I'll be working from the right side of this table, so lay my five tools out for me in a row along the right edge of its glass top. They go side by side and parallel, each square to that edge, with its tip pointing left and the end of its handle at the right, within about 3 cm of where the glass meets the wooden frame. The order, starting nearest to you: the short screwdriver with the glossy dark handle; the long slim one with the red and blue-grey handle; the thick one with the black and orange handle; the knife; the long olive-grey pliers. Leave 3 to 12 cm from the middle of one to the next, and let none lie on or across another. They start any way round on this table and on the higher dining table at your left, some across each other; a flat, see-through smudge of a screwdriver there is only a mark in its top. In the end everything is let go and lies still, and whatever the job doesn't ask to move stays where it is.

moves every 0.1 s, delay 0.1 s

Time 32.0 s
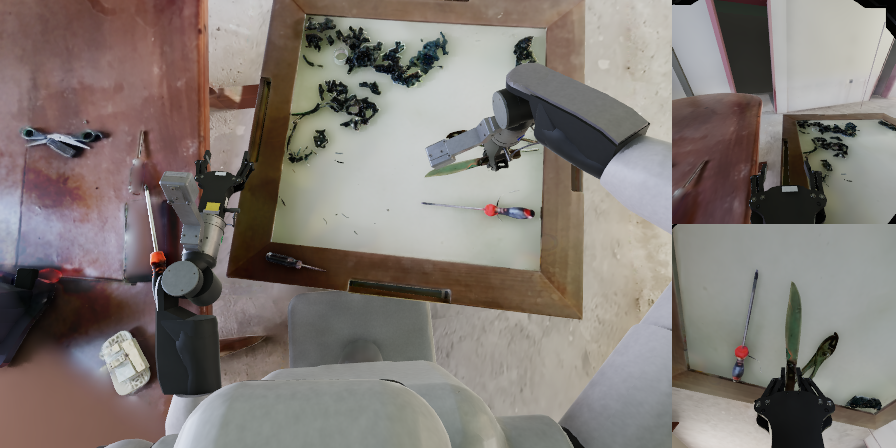C577 R574711328513599501495500600018e599609265 L433681323508530595600501492071e431669180

R531507501500522499490
R519515500500513500490
R511521500500507500490
R504523498499503500490
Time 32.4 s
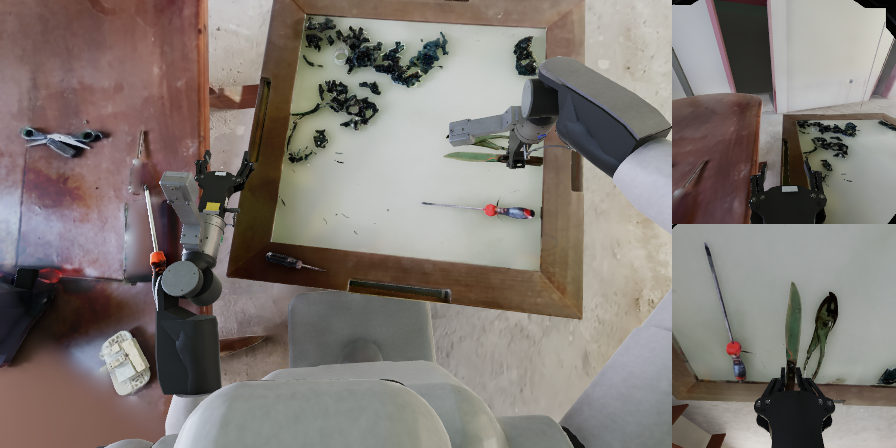C577 R581716328513599499512500599018e599611264 L433681323508530595600501492071e431669180

R501521499
R499514499
R499509499
R499505500501500500515
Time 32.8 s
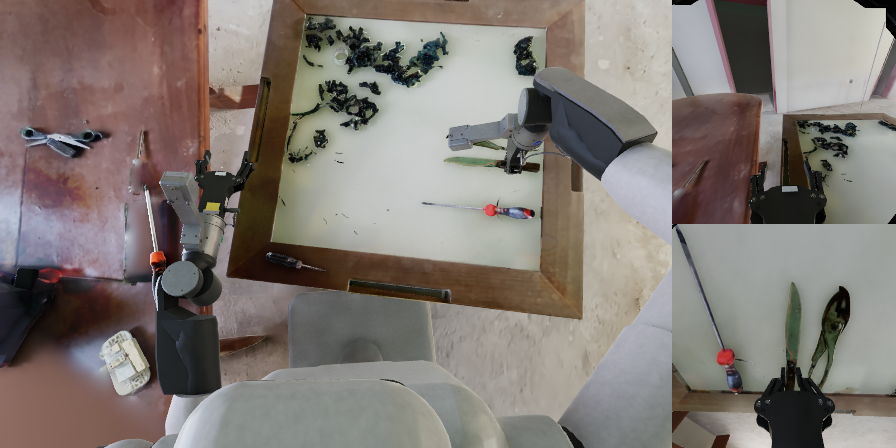C577 R581721328514599498513500599018e598614265 L433681323508530595600501492071e431669180

R499503500500500500515
R499502499500500500512
R499502499
R499502499
